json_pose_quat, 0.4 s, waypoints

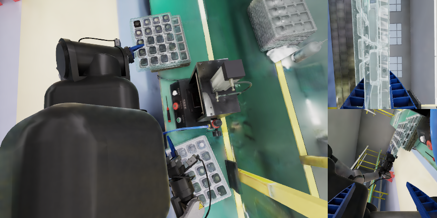R 143 1 216, -22 97 0, 33 8 -94, 102. L 85 527 107, 92 40 1, -1 -1 100, 28. Camera 142 3 923, 2 19 -98, 99 -12 0
{"right": {"position": [0.143, 0.001, 0.216], "rotation": [0.705, -0.679, -0.200, -0.043], "gripper": 0.102}, "left": {"position": [0.085, 0.527, 0.107], "rotation": [0.390, 0.387, 0.588, 0.594], "gripper": 0.028}}

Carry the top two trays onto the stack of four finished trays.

{"right": {"position": [0.142, 0.001, 0.216]}, "left": {"position": [0.091, 0.524, 0.155], "rotation": [0.413, 0.503, 0.504, 0.567], "gripper": 0.000}}
